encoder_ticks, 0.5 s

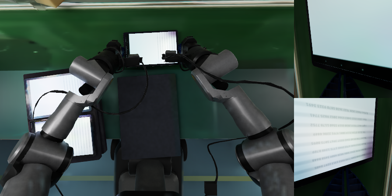R joints -44 -28 39 -63 148 -43 29, 562 -152 37, 56 19 -81, 82 4 57, 3. L joints -40 23 -33 -65 -154 -45 -31, 550 114 34, 56 -22 -80, -82 -3 -57, 4. Camera 300 -1 734, 4 1 -100, -1 -100 -1
1550,1728,2486,1333,3729,1555,2382,3,1598,2309,1673,1312,296,1541,1699,4

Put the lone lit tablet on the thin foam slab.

1669,1675,2471,1053,3800,1455,2480,2,1727,2353,1673,1028,217,1431,1606,4
